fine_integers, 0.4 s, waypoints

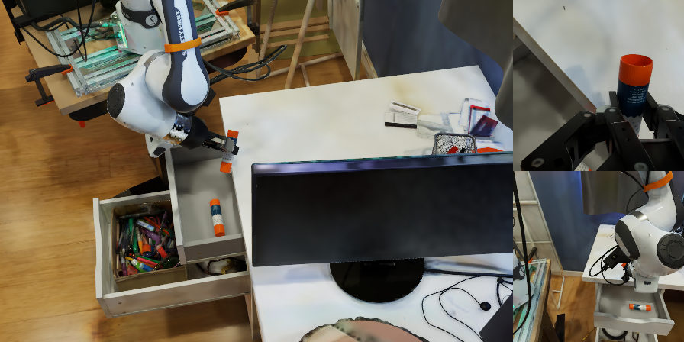R 486 6 64, 13 65 -75, 81 37 46, 27. Camera 1294 -366 1205, -51 28 -81, 48 88 0
48640,587,6438,-13177,-24149,-10027,2654

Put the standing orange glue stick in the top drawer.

42409,-4290,5566,-8253,-30495,-6274,1
